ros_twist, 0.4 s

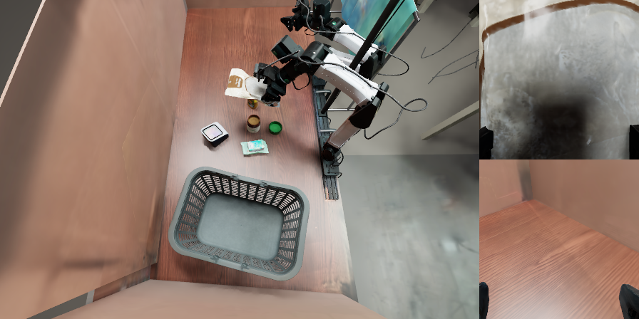R 179 -424 234, 70 -66 -26, -69 -72 -1, 88. L 324 87 312, 56 -2 -83, -14 -99 -6, 73. Camera 411 651 1072, 1 -35 -94, -100 0 -1

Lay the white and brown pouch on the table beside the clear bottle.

right_twist: {linear: {x: 0.001, y: 0.000, z: 0.000}, angular: {x: 0.00, y: 0.01, z: 0.01}}
right_gripper: {position: 0.088}
left_twist: {linear: {x: -0.020, y: -0.250, z: -0.058}, angular: {x: 0.03, y: 0.17, z: -0.22}}
left_gripper: {position: 0.069}
